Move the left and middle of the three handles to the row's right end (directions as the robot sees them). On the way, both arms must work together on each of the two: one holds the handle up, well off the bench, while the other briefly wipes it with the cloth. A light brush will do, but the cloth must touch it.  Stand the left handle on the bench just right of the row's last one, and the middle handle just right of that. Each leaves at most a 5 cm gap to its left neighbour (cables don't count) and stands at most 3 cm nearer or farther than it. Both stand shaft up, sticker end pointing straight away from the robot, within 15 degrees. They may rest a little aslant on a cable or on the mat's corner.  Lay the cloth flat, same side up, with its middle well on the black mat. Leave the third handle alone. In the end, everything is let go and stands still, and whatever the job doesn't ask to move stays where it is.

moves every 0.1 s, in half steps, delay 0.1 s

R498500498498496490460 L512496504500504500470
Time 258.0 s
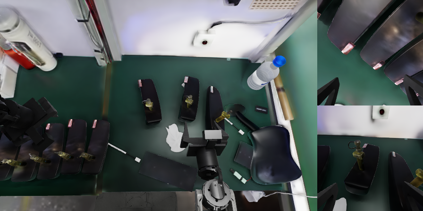C572 R538650285500536593600498501089e534639126 L414651283502600501429502430090e342606202

R494502494497492482460 L524488509500506500470
R492502488495484468460 L545482517500512500483e512488548
R494502486491480460470 L555476524502514500500e514480562
R491504482484476452486 L565466534502518500500e523480575
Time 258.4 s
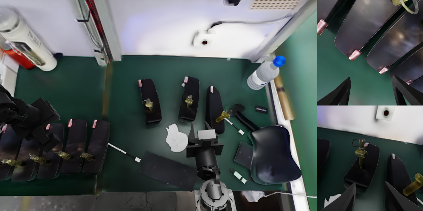C572 R537650284500540592597479509029e544638126 L422652283501600499424500435059e346607208

R491504480484472448500 L576456545504520500500
R487506480482466447500 L586456545504522498500
R491508480478464443500e647464539 L591466535504522498500e547488580
R489510478476460441500e660454559 L589476525502522500500e541474581
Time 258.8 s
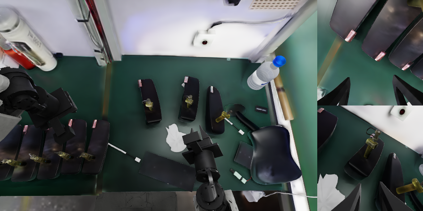C572 R535652280498550586584454529025e563634129 L437646290502600501416502446059e353605221

R489506480474456439500e671444578 L585474527500522502500e543470583
R489508476472450437500e681430598 L591464541504522500500e555474584
R491512474468444433500e688416620 L597460541506522498500
R493516472464438429500e693402642 L595470531504522498500
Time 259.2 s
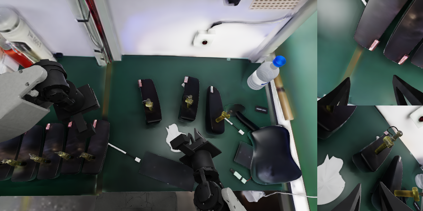C572 R532653278496559580567442546025e580629136 L450644293500600500409500458059e361602233

R495518470460432427500e690388662 L591482517500522498500e556472568
R499520468455426425500e680378676 L588492511498522500500e554462568
R505522466451422426500e664374683 L589484519500522500500e558456570
R513526464449416426500e642378681 L591470535506520500500
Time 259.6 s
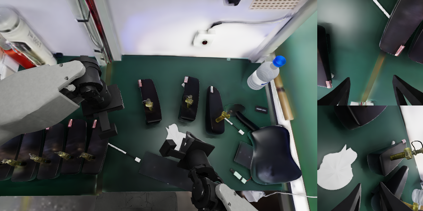C572 R526655274489572568535439571025e599621152 L469645295499600498403499474059e374599246

R521526465448414428500e618388672 L595472527504522498500
R527528465444410434500e591402661 L592488513500522498500e568464554
R527532463440408438500e567420650 L588500505500520500500e564454554
R531532465438414444500e547436635 L572492510502518502500
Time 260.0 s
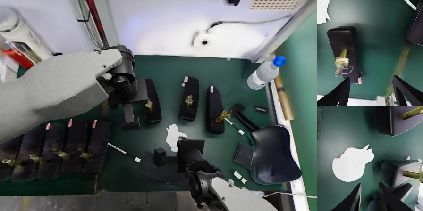C572 R523657271486583554504446584025e609613166 L485643298500600499401500487059e386594255

R535532467438418450500e528452623 L565476522504514498500
R535526473445430460500e515466604 L553480514502510498500e537458533
R535518483453444468500e507476586 L536494507500508500500e525452531
R532508493467462475500e504484562 L514492508
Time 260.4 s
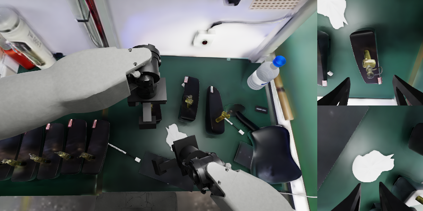C572 R523662265486595528469469590025e612609179 L496643299500600499400500497059e395588262

R522500503484480487500e501490536 L506480514
R508496510498496496500 L500486508
L498496502
R500506492
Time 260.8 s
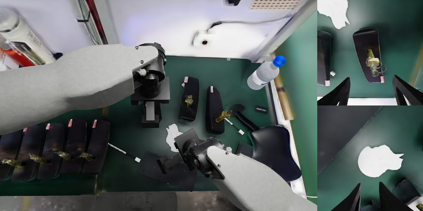C572 R526662266491598518456480587025e612607186 L498641300500600500400500498059e396584264

R500504496
R500504496
R500502496
hold
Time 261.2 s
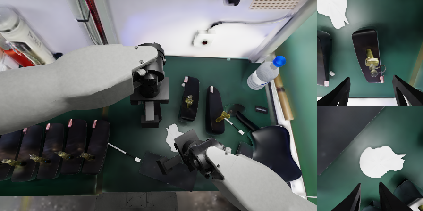C572 R526662266492598517455481587025e612607186 L498641301500600500400500498059e396584264

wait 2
R506514496
R510528496
R510538496
R510536496
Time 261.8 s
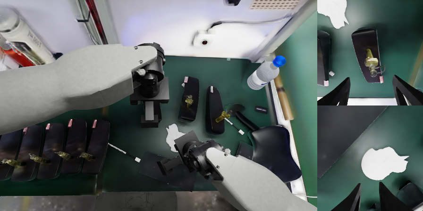C572 R527667265491598516456482588025e612607184 L498641301500600500400500498059e396584264

R506528498
R502520500
R502516502
R500514502
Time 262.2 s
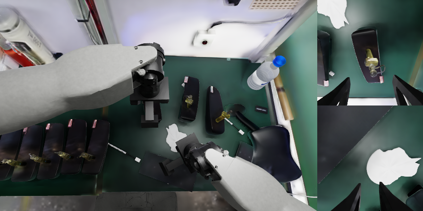C572 R528671264492598516456482588025e612608183 L498641301500600500400500498059e396584264

R500514502
R500516502
R500516502
R498510502
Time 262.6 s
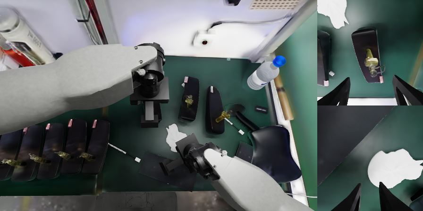C572 R529674264492598516456482588025e612609182 L498641301500600500400500498059e396584264

R498504502
hold
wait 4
R498510502
R498518502
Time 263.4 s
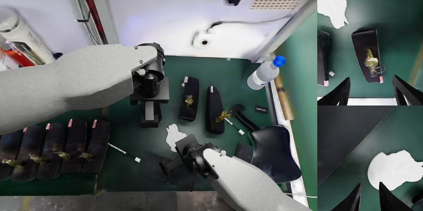C572 R528675265492598517456481588025e611609182 L498641301500600500400500498059e396584264

R496522500500498500500
R496518498
R498516500
R500514500
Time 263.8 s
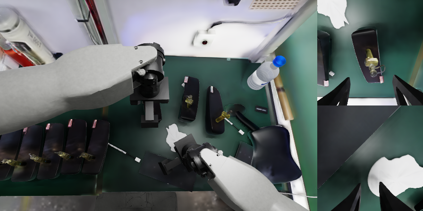C572 R528679265492598517455481587025e610611182 L498641301500600500400500498059e396584264

R500516500
R500512498
R500508498498500500495
R500506498500500500495
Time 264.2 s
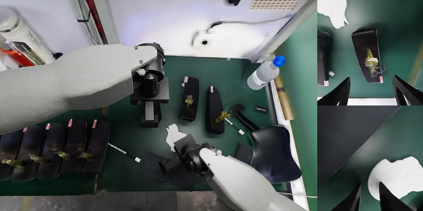C572 R528680265492598517455482587024e610611182 L498641301500600500400500498059e396584264

R500506500500500500495
R500506498498500500495
R500506498500500500495
R500506496498500500495
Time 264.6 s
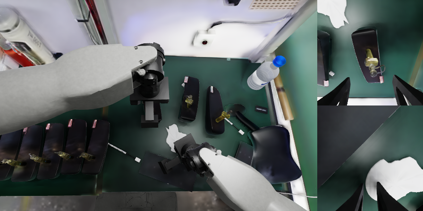C572 R528680266492598517455481587017e610611182 L498641301500600500400500498059e396584264

R502504496498500500495
R500504496498500500495
R502504496498500500495
R502504496498500500495
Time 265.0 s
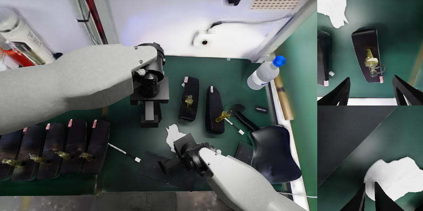C572 R527680266491598518455480587012e609612182 L498641301500600500400500498059e396584264

R502502496498500498495
R504504496498500498495
R502504496498500500495
R502504496498500500507
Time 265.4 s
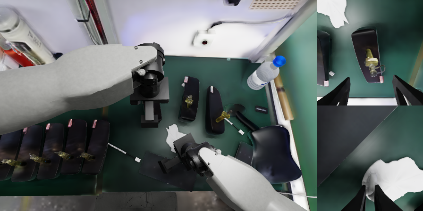C572 R527680266491598518455480587011e609612182 L498641301500600500400500498059e396584264

R502502496
R502502496
R502504496
R502486496 L500504500500486500500
R502468496 L502510502500472500500
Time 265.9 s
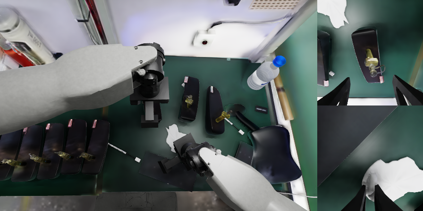C572 R527680266491598518455480587011e610611182 L498641301500600500400500495059e396585264

R500440496 L502514500500466500500
R500420504 L502518500498468500500e500484506
R498432514506500502500 L504512498498480500500e498474512
R501428520508500500500 L502512504502488500500
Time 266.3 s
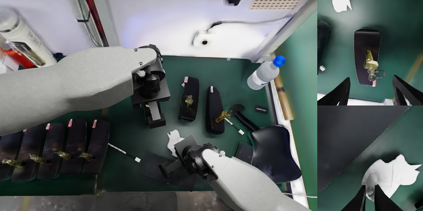C572 R528673263492599514454484587011e612609183 L497645300499600499403499476059e396585263

R496420510 L506514510504490498500
R498420508 L504526506502492500500
R496414514506500502500 L502544500
R498414512 L504556494e508518494
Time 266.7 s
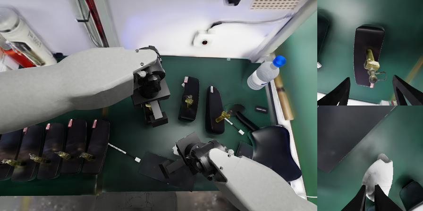C572 R528661263492599514454484588011e614605185 L497647302500600501405500470059e396584264

R498420510 L504556492
R496446510506498502500 L504532496
R498454510 L506518498
R496454506 L506514500
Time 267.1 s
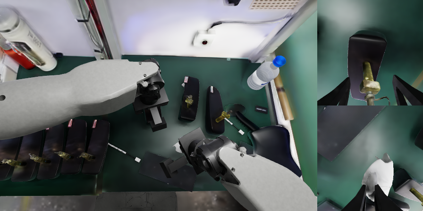C572 R528650264492599515454483587011e616602188 L497657301499600499405499469059e397587263

R498454506e515472518 L504516502
R496454510506500502500e515470520 L502514500
R502458512506500500500 L504514498
R498470510 L504510496e504518492
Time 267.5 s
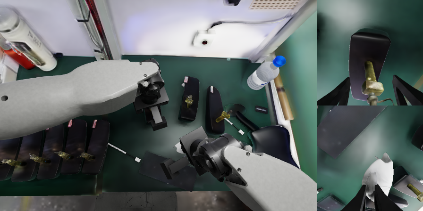C572 R529644264493599515454484587011e618598190 L497658302500600500405500469059e398588262

R496476506 L504506498500500498460e504516492
R496474506e510480512 L504506494498500498460
R494472504e512474514 L502502498498500500460
R498468510506500502500 L502502498500500500473
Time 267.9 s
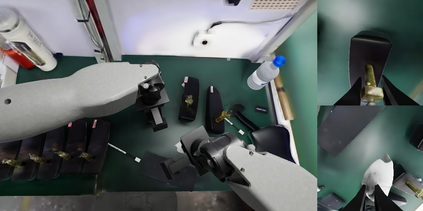C572 R528642263492599513454485588011e619596191 L498659301501600500405501469028e398590262

R500468512506500502500 L500502500500500500473
R498476508 L500500500500500500473
R496482506
R496486506
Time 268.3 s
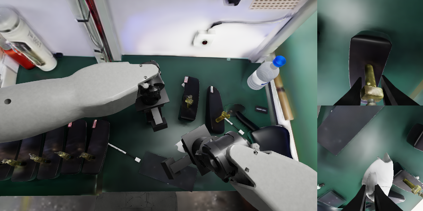C572 R528640264492599514454484588011e620594192 L498659301501600500405501469028e398590262

R496486506
R498490504
R498494502
hold
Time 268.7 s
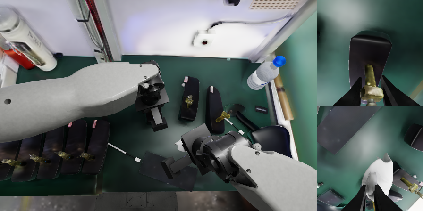C572 R528638264492598515454483587011e620594193 L498659301501600500405501469028e398590262

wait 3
L500478500
L500458500
R496494508502490500500 L498426498
R493486516502478502500 L498394502
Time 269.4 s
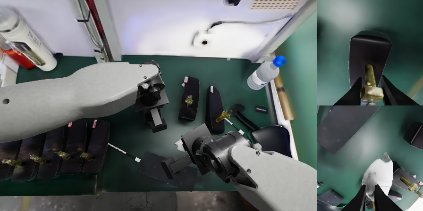C572 R528638264492598516454482587011e620593193 L497657300499600499405499470028e397589262

R489480520502472502500e503484524 L496404504504510490490
R487480522502474502500e503482526 L494432502505522482490
R491476530504474502500 L486468492503528480490e446470496
R493476530504472502500 L482482487501530480490e446478490
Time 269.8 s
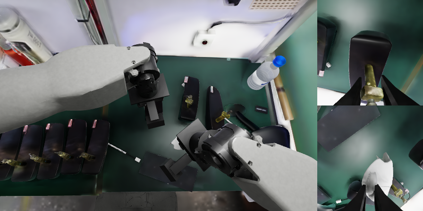C572 R525634268487598515437480575011e620592197 L497641299510600501402510481028e390582263

R491480526504472504500 L484478489501532480490
R489480524502472504500 L490466496503530476490
R489480522502474502500 L490470494503530476490
R489480524504474502500 L486478488503530478490
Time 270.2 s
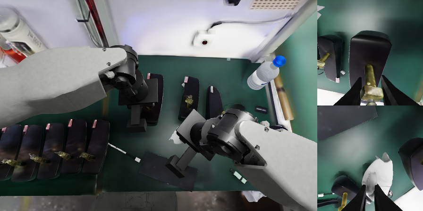C572 R523630272483598514425478562011e619591200 L495638296522598497402522501028e382581260

R487480522502472504500e497486526 L486480486503530478490
R487482522502472504500e497484528 L488478486503530478490
R491476528504472502500 L488478486501532478490
R491474530504472502500 L488478486501532476490
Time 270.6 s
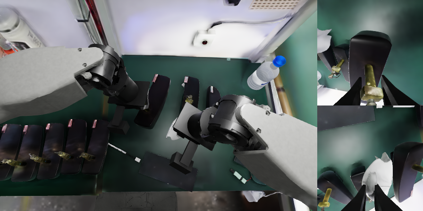C572 R521626276478597511413475544011e618589206 L493635293537593491411538526028e373581256

R489480524502474502500 L488480486501530476490
R487482520502476502500 L485480484501530478490
R492490512500488502500e499488516 L492488488502518488490
R496498506e502488508 L500494492500504494490e490490498
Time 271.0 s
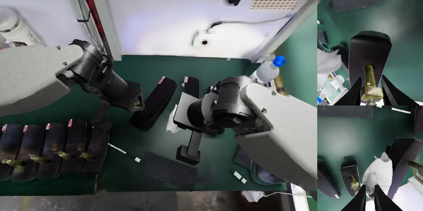C572 R519623280475597509408474530011e617589209 L490632292546588485423547542028e368582252

L504496496e496486504
R504498504 L506486502
R504502500 L506480508
R504502500 L506484504
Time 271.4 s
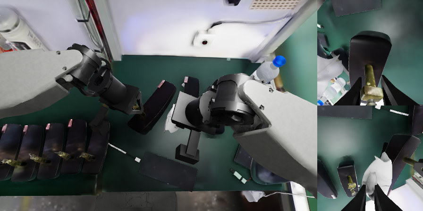C572 R518623280475596508408473529011e616588210 L490632291546587485423548543028e367581252

L504492500
L502496498
hold
hold
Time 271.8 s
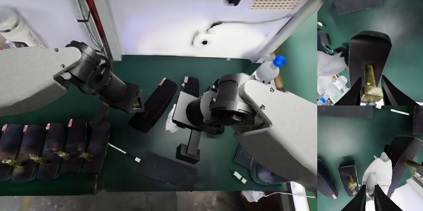C572 R518623280475596508408474529011e616588211 L490631291547587485424549543027e367581252

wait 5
R486502514
R475506529
R458508547
R444508554
R457504541e468506551
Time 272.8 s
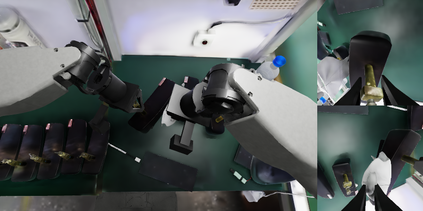C572 R513624287475597508408474530011e611591217 L490631291547587485424549543027e367581252

R474500549e477490545
R494496570
R498492566
R502498558
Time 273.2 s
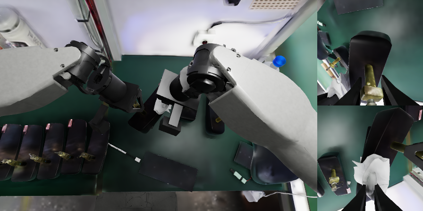C572 R511625299475597508409474532011e606592225 L490631291547587485424549543027e367581252

R510500560e489484528
R514502554e495480524
R514492552
R514490550
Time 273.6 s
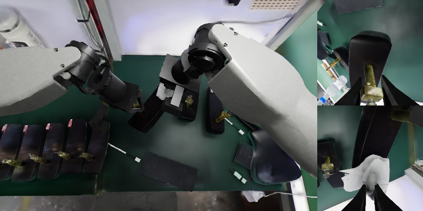C572 R513627307476597508408475531011e604590229 L490631291547587485424549543027e367581252

R496496506
R483498465
R472498431e521488481
R475502425e525486479
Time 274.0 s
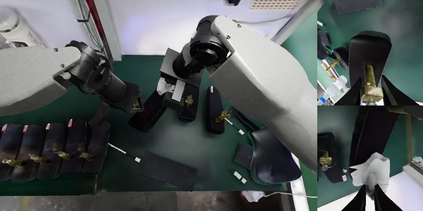C572 R511625305475596509408473530011e604589229 L490631291547587485424549543027e367581252

R486502436
R494492438
R504494432
R510498436
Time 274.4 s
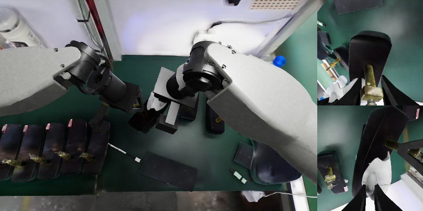C572 R509624292475596509408473529011e609587224 L490631291547587485424549543027e367581252

R520498445
R521492455
R523490463
R521492469
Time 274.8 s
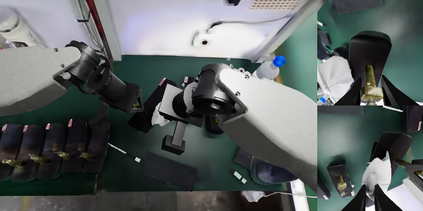C572 R513623283475597508408474529011e614584218 L490631291547587485424549543027e367581252

R513496476
R513486476
R517474473e523466481
R513480484e518472487
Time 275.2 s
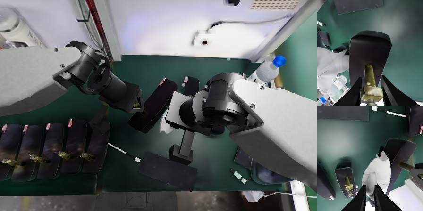C572 R515620278475596507408474529011e618581214 L490631291547587485424549543027e367581252

R508488498
R500496502
hold
hold
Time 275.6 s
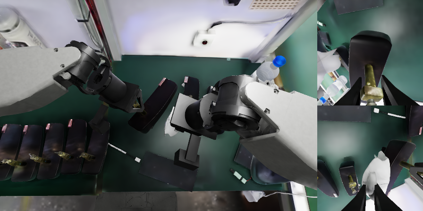C572 R517618277475597508408474529011e620578213 L490631291547587485424549543027e367581252

hold
hold
hold
hold
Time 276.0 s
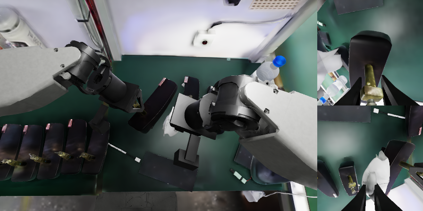C572 R517618277475596508408474529011e620578213 L490631291547587485424549543027e367581252

hold
R510500496 L489506482500496510490
R522500491 L479512465503490520490
R540500487 L470514445505486528490
R553502482 L466514439505482530490e486472502
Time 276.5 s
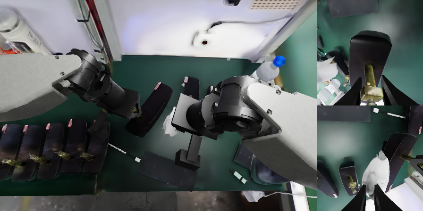C572 R518619277475596509408473530011e621577211 L487633286539591488417541539027e365579252

R538502489 L477506463505490520490e492482502
R544502487 L477506465505490520490
R553500480 L469510457507484528490
R545500482 L475512461505490522490
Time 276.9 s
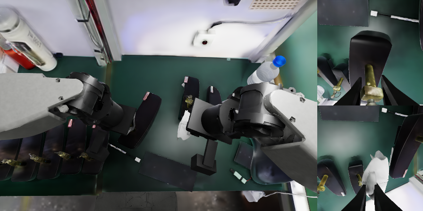C572 R527619273473596509408472529011e626570202 L480636277521598496407521528027e364576252

R561500482 L480514453503492520490e506524494
R561500478 L470520453505484528490e510532494
R549502480 L479520463503488520490
R554502484 L488540454498496512490
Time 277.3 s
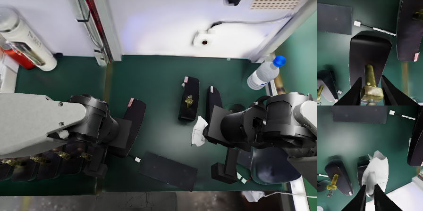C572 R536619270474596509408473529011e631564194 L476637270508600500403508521027e364578252

R544500485 L479552463503494516490
R542500485 L479548471505494516490
R544500487 L489548478500498508490e503540482
R530500491 L496544490e501544480
